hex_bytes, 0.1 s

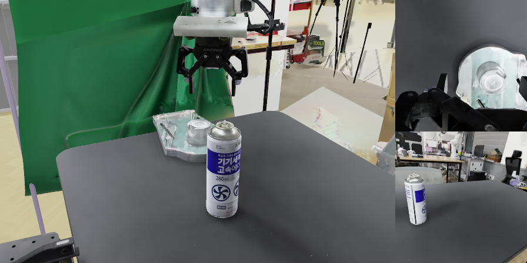R 33 271 750, 2 100 0, -98 2 20, 88. Camera 442, 0 43 90, 100 0 0

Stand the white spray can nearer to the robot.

8987D079D800800800007
